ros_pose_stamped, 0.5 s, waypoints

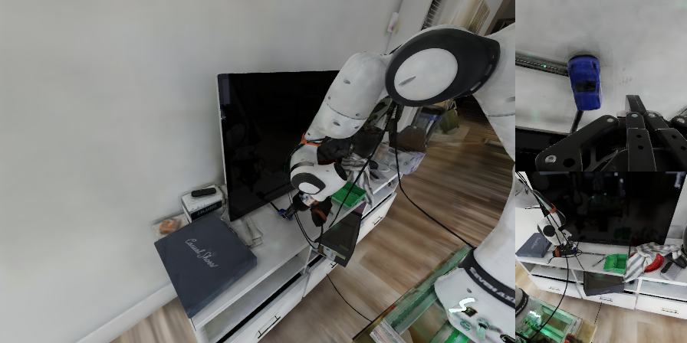R 527 167 58, 44 23 -87, -47 88 0, 0. Camera 45 581 670, 74 -41 -53, -47 -88 3
pose: {position: {x: 0.5267, y: 0.1672, z: 0.0579}, orientation: {x: -0.232, y: 0.939, z: 0.063, w: 0.248}}
gripper: {position: 0.0000}

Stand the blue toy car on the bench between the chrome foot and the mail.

pose: {position: {x: 0.5360, y: 0.1468, z: 0.0685}, orientation: {x: -0.248, y: 0.938, z: 0.049, w: 0.239}}
gripper: {position: 0.0532}
